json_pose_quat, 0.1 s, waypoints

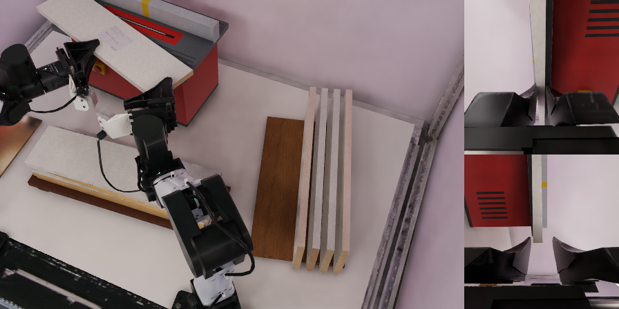R 361 -66 246, 89 46 0, 0 0 100, 44. L 438 142 238, 75 -67 -1, 0 0 -100, 15. Camera -309 -439 1073, 55 18 -82, 31 -95 0
{"right": {"position": [0.361, -0.066, 0.246], "rotation": [0.369, 0.367, 0.603, 0.604], "gripper": 0.044}, "left": {"position": [0.438, 0.142, 0.238], "rotation": [0.289, -0.289, 0.647, -0.644], "gripper": 0.015}}

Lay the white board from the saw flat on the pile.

{"right": {"position": [0.348, -0.110, 0.247], "rotation": [0.363, 0.366, 0.607, 0.605], "gripper": 0.042}, "left": {"position": [0.438, 0.142, 0.237], "rotation": [0.291, -0.286, 0.647, -0.644], "gripper": 0.000}}
